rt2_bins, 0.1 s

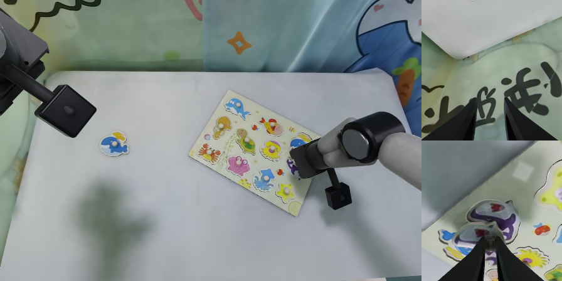R 422 -313 34, 17 -4 -98, -32 94 -9, 11. L 446 185 314, 21 37 -91, -87 49 0, 27. Camera 251 -48 607, 37 -7 -93, -5 -100 6

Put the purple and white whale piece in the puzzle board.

0 127 129 127 128 128 128 255 128 128 128 128 128 128 175
